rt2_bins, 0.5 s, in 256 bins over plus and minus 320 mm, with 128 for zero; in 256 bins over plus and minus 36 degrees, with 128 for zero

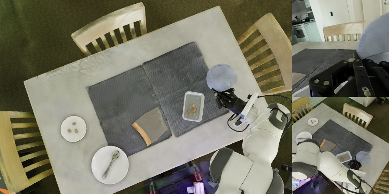R 512 -353 144, 86 51 -6, 48 -84 -24, 5. Camera 451 32 1294, 13 -5 -99, -38 -93 0

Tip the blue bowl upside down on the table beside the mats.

0 153 101 121 149 131 87 255
